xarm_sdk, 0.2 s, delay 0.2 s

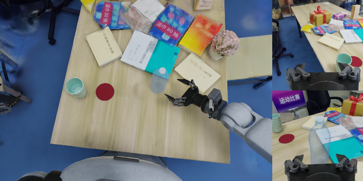R 425 -147 132, 49 69 -53, 81 -58 0, 90. L 299 456 270, 76 -29 -58, -37 -93 -2, 90. Camera 121 -24 982, 30 3 -95, 11 -99 0
right.set_servo_cartesian([424.7, -146.8, 132.1, -180.0, -58.0, 54.5])
right.set_gripper_position(850)
left.set_servo_cartesian([299.1, 456.3, 269.6, -178.2, -54.5, -23.1])
left.set_gripper_position(850)

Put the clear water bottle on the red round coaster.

right.set_servo_cartesian([434.3, -134.5, 123.2, -180.1, -58.1, 54.7])
